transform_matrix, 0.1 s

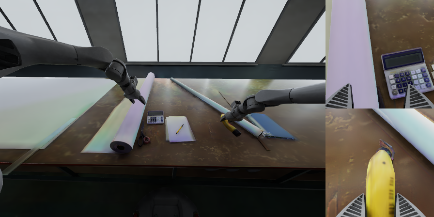R 645 -507 76, 49 -12 -86, -24 -97 0, 45. L 677 218 238, 49 -9 -87, -17 -98 0, 83. Base. Camera 53 27 639, 81 0 -59, 0 -100 0
right matrix: 0.836 -0.243 0.492 0.645 -0.212 -0.970 -0.119 -0.507 0.506 -0.005 -0.862 0.076; gripper: 0.045
left matrix: 0.852 -0.175 0.493 0.677 -0.152 -0.985 -0.087 0.218 0.501 -0.001 -0.866 0.238; gripper: 0.083
base: 0.000 0.000 0.000

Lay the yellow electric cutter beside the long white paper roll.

right matrix: 0.837 -0.243 0.490 0.643 -0.211 -0.970 -0.120 -0.508 0.505 -0.003 -0.863 0.064; gripper: 0.000
left matrix: 0.852 -0.176 0.493 0.677 -0.152 -0.984 -0.088 0.218 0.500 0.000 -0.866 0.238; gripper: 0.082
